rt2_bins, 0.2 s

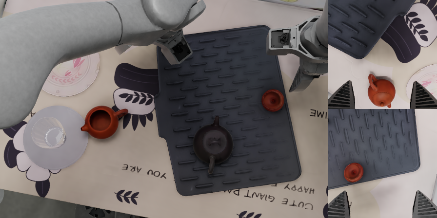R 451 -243 127, 14 -2 -99, 98 14 14, 119. L 463 118 99, 17 27 -95, -77 64 4, 109. Base. Camera 91 -9 1035, 22 4 -98, 17 -98 0

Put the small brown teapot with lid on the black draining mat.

0 128 128 128 128 128 128 2 137 137 128 129 124 134 25 128 128 128
